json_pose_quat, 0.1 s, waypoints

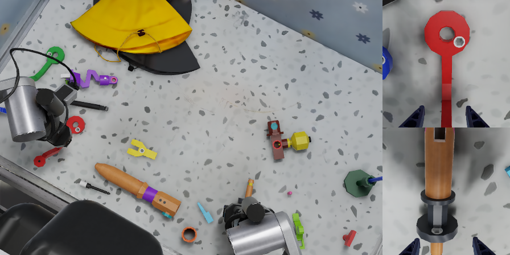R 276 -205 80, 10 6 -99, -37 93 2, 48. L 209 299 78, 1 0 -100, -7 -100 0, 38. Camera 191 -101 1317, 16 9 -98, 48 -87 0
{"right": {"position": [0.276, -0.205, 0.080], "rotation": [0.056, -0.188, 0.980, 0.021], "gripper": 0.048}, "left": {"position": [0.209, 0.299, 0.078], "rotation": [0.002, 0.999, -0.035, 0.003], "gripper": 0.038}}

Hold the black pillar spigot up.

{"right": {"position": [0.275, -0.212, 0.081], "rotation": [0.052, -0.152, 0.987, 0.009]}, "left": {"position": [0.209, 0.299, 0.077], "rotation": [0.001, 0.999, -0.037, 0.003], "gripper": 0.037}}
